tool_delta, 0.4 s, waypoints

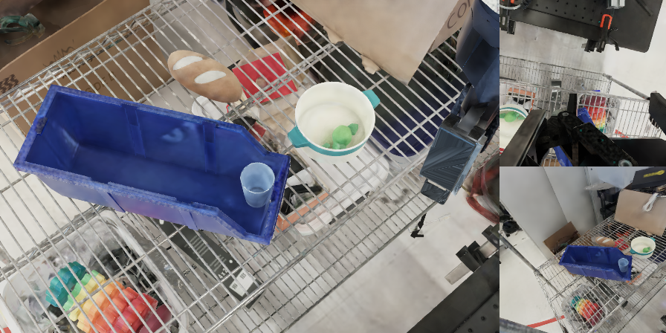R 176 464 228, -6 97 -23, -60 -22 -77, 73. Camera 864, 0 90 44, 100 0 0

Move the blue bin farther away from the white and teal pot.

R418478533509499485496
